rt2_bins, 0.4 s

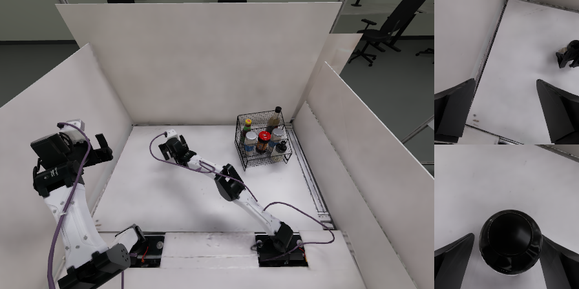R 490 223 63, 79 46 -41, 51 -86 2, 90. L 258 426 338, 86 24 -46, 27 -96 0, 92. Camera -126 -36 850, 63 0 -77, -1 -100 -1

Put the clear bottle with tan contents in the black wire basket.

0 129 128 130 129 129 129 2 128 128 128 128 128 128 0
